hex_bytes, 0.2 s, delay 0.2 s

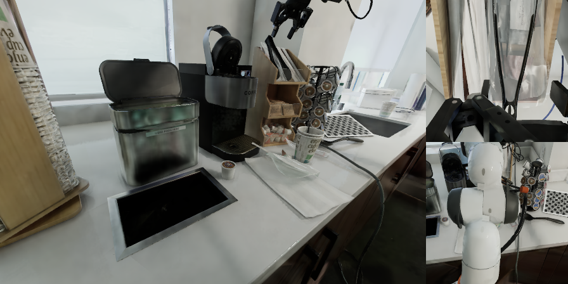R 261 -105 777, -16 86 48, -95 0 -31, 72. Camera 331, 2 42 91, 100 -4 0

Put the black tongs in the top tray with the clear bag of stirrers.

7FE7FF8097E88017F800F
